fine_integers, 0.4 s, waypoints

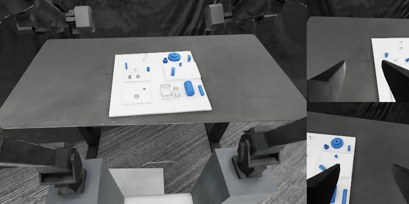R 354 -241 270, 73 1 -69, 6 -100 6, 69. L 357 245 276, 75 -2 -66, -1 -100 1, 49. Camera -171 32 533, 65 -4 -76, -8 -100 -1
35355,-24084,27035,28585,1225,12319,6897,35740,24471,27575,28523,-149,12874,4907

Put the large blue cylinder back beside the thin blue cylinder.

34890,-24848,28235,28455,236,13048,6896,35767,24533,27575,28540,-109,12752,4976
